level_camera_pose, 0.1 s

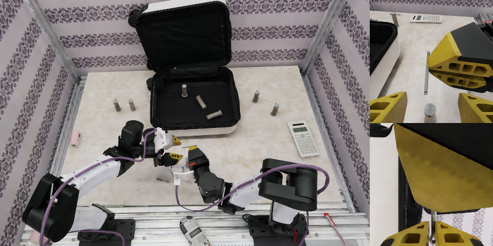R -8 815 408, -32 4 95, -7 -100 2, 3. L -56 816 405, 92 35 14, 15 0 -99, 45. Camera 977, -4 84 54, 100 4 0
R498704352468504595493400502003 L486704351592535514515500401045

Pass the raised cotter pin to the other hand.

R496702352463501593497400500000 L488702353592535516517499401044
